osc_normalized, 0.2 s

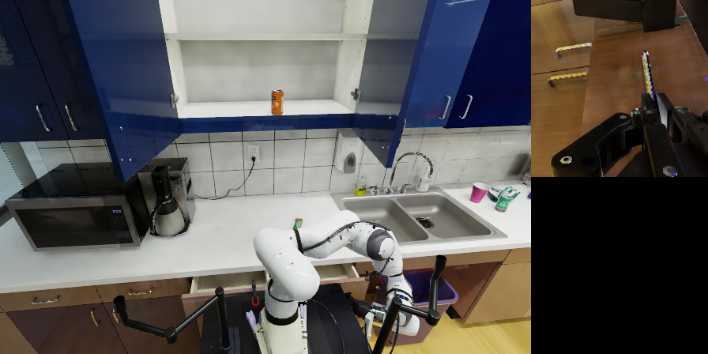R 178 -284 67, 53 84 -8, 16 -1 99, 9. Camera -518 126 1120, 87 -12 -47, -14 -99 0

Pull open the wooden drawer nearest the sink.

[0.000, 0.000, 0.000, 0.003, -0.003, -0.002, 1.00]
